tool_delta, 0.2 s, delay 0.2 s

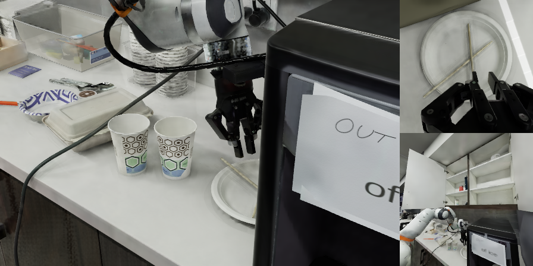R 89 540 877, 19 94 -30, -86 2 -51, 25. Camera 636, 0 50 87, 100 0 0

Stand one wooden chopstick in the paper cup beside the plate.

R498491503501502491499
